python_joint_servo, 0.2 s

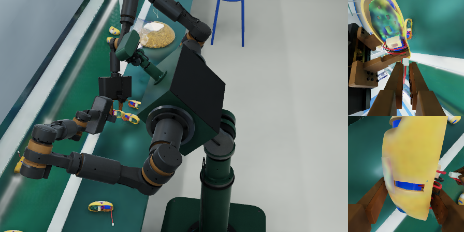R joints 76 78 139 117 126 -21 109, 437 -73 158, -8 49 -87, 62 71 34, 36. L joints -76 72 36 -120 7 -3 -6, 459 -25 181, -3 -81 -59, 26 56 -79, 5. Base. Camera -45 1417 1331, 13 -78 -61, -99 -16 0
right.servo_j([1.335, 1.369, 2.425, 2.034, 2.195, -0.360, 1.903])
right.gripper.move(0.036)
left.servo_j([-1.321, 1.253, 0.625, -2.101, 0.122, -0.059, -0.107])
left.gripper.move(0.005)
base.move(0.000, 0.000, 0.000)

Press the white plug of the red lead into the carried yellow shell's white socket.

right.servo_j([1.338, 1.367, 2.424, 2.034, 2.197, -0.358, 1.905])
right.gripper.move(0.029)
left.servo_j([-1.337, 1.259, 0.629, -2.123, 0.101, -0.019, -0.137])
left.gripper.move(0.002)
